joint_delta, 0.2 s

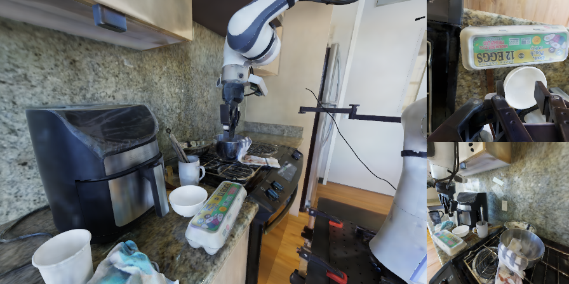R joints 7 -7 -10 -130 14 118 -18, 480 25 257, -6 24 -97, -12 96 24, 40. Camera 218 524 385, 53 -81 -26, -84 -55 1

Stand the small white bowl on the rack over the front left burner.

R509564508506530565510499
